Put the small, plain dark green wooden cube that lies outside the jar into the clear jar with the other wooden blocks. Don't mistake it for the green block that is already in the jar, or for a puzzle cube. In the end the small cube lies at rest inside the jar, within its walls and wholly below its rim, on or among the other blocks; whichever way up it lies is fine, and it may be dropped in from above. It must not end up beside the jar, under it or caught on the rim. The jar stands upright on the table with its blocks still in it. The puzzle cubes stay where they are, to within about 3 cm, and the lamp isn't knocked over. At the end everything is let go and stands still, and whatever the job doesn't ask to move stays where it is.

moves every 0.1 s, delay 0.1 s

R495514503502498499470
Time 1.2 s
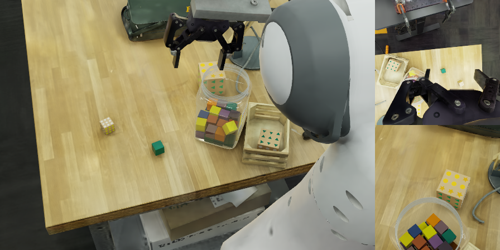C551 R504674425483595474404478485087e542573331

R490528507504496498470
R486541509506494497474
R489535506505494497484
R490537506505493496494
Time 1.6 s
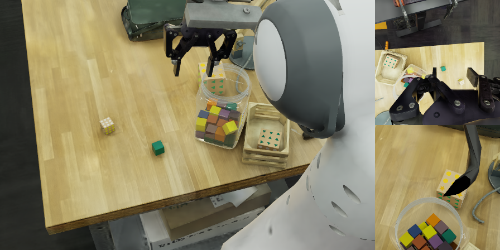C551 R501681427484596477404480482060e541573333

R491538508506493496500
R489542510507492496500
R493533507506494497500
R492535507506493497500
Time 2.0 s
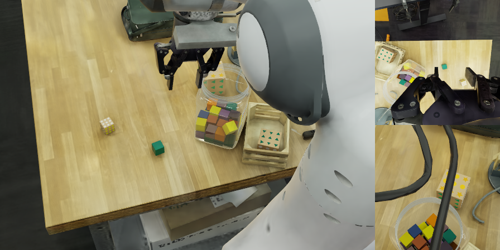C551 R496693429489598482404484475057e537574339

R491536508506493496500
R489541510507492496500
R492532507505493496500
R491535507505493496500
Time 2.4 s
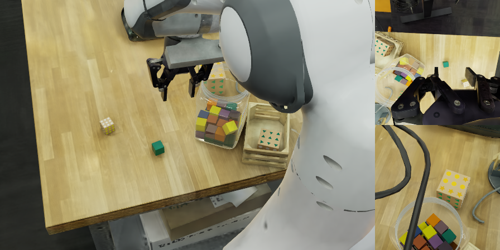C551 R493702432492599487405488470057e533575343

R491537509506493496500
R489542510507492496500
R492533507506493497500
R491535507506493497500
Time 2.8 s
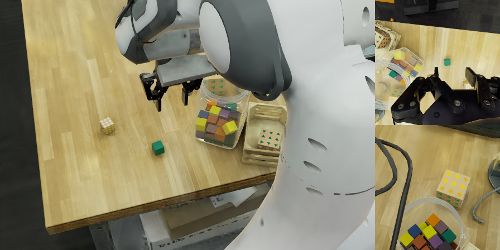C551 R489714434496600493407494463057e528578350

R491537508506493497500
R490542509507492496500
R492533506505494497500
R492536506503496498500
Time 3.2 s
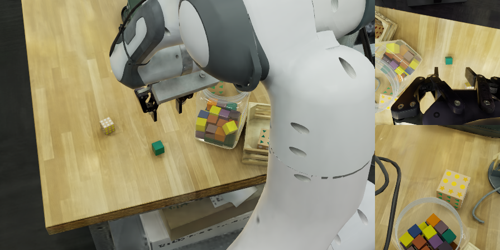C551 R486725437499600498410498457057e523581357

R491538507
R491540509
R491533509
R492531509
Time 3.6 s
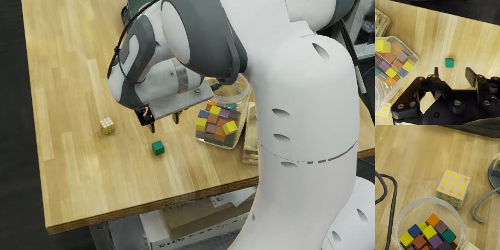C551 R484736437500600500411500455057e518586363

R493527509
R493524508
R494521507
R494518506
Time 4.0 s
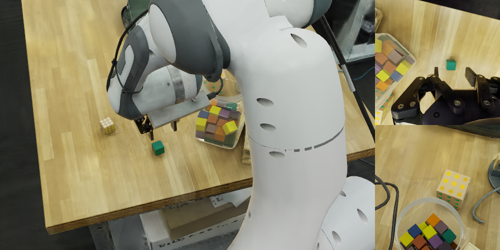C551 R483742438501600500411501454057e515590368

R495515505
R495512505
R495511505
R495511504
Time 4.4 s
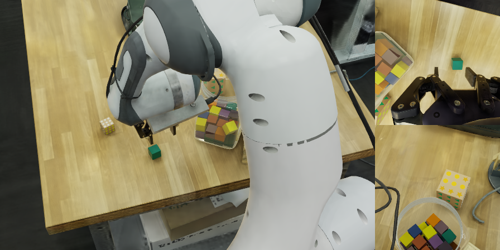C551 R483747439501600500411501454057e513593371

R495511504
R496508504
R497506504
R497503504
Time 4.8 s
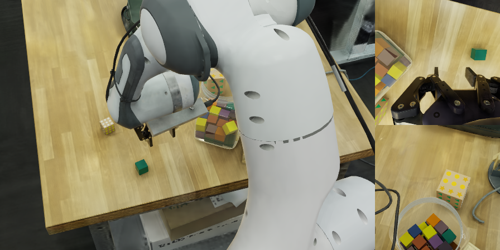C551 R482749439501600500411501454057e512595372

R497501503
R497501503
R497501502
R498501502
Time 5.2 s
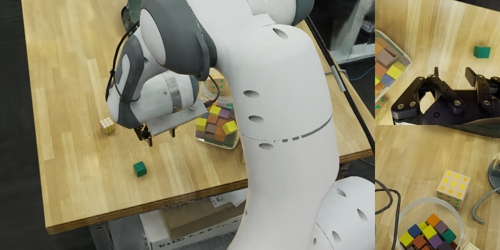C551 R482749439501600500411501454057e512595373

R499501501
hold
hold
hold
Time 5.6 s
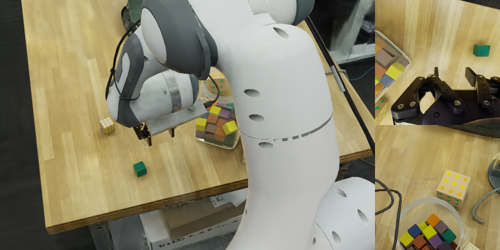C551 R482750440500600500410500456057e512595373

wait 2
R493502490
R485504480
R479506470500498499500
R476507463
R483505469
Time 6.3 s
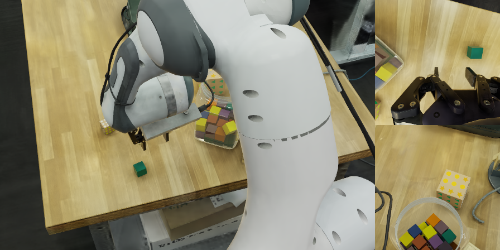C551 R477751436499600499411499454057e510596373

R487506472
R491507476501500499500
R493508478
R496506482
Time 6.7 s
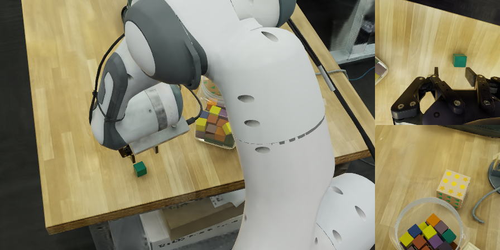C551 R471753429500600500412500452057e507596371

R498508486
R500509490
R501510492
R501511493
